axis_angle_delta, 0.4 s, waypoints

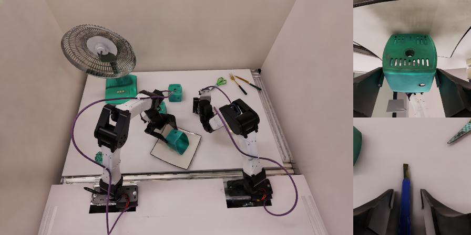R 496 -132 21, 96 2 -29, 2 -100 1, 40. L 264 51 82, -25 -35 -90, 80 -60 1, 78. Camera -210 42 964, 55 -3 -84, -5 -100 0

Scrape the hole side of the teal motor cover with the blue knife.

right position: 0.0 0.0 -0.3; gripper: 2.8
left rotation: 0.02 -0.67 -0.74 0.2; gripper: 5.5
